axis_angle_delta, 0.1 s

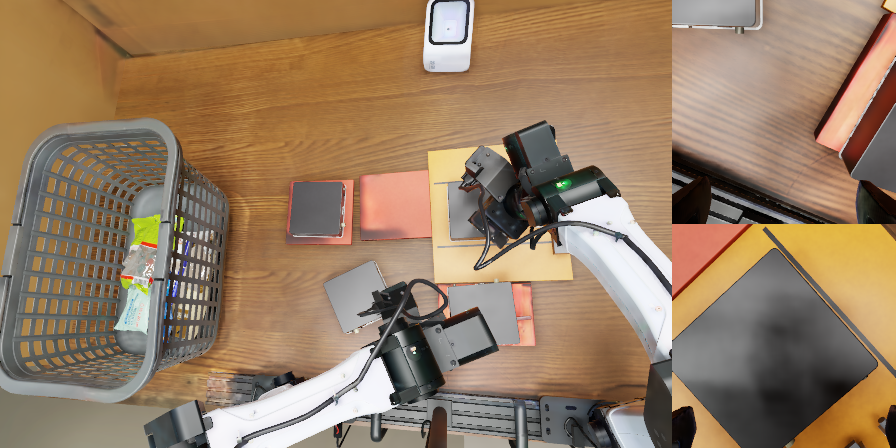R 345 -93 85, 21 27 -94, 77 -64 -1, 90. L 107 36 101, 5 2 -100, 45 -89 0, 68. Camera 145 -11 858, 21 24 -95, 4 -97 -24

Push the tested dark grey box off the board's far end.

right position: -0.4 0.1 0.0; rotation: -0.03 0.02 -1.00 26.5; gripper: 9.4
left position: 0.0 0.0 0.0; gripper: 6.8
